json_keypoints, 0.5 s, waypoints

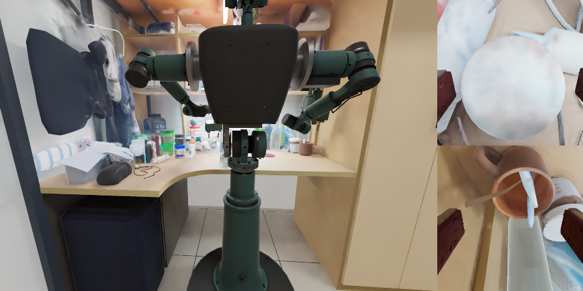R 471 -484 194, 37 -14 -92, 34 94 -1, 61. L 674 183 108, 50 18 -85, 34 -94 1, 69. Camera -646 57 304, 98 6 -20, 6 -100 0
{"right": {"points": [426.5, -467.1, 304.6, 456.6, -521.8, 194.4, 484.4, -445.8, 194.0]}, "left": {"points": [614.2, 162.3, 209.4, 689.5, 141.4, 107.9, 658.7, 225.2, 107.2]}}

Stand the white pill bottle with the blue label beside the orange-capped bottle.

{"right": {"points": [426.7, -466.4, 302.5, 456.3, -520.6, 192.1, 483.9, -445.7, 191.6]}, "left": {"points": [614.2, 162.3, 209.4, 684.3, 155.6, 107.8, 663.9, 211.1, 107.2]}}
